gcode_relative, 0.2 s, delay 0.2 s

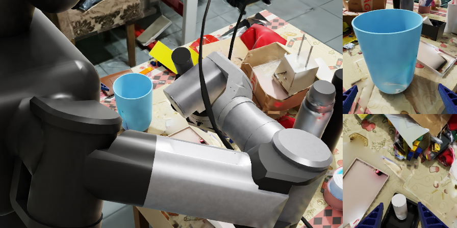R 395 -67 123, 44 25 -86, 50 -87 0, 45. L 244 223 90, 69 -69 -24, -71 -71 0, 103. Camera -103 -550 875, 42 56 -71, 80 -60 0

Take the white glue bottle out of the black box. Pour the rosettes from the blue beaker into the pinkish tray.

T1 G91 G1 X-1.0 Y1.3 Z-26.0 A0.1 B-0.2 C4.9 S44.5
T2 G91 G1 X22.3 Y-9.0 Z-16.2 A-2.9 B-2.8 C0.0 S103.4
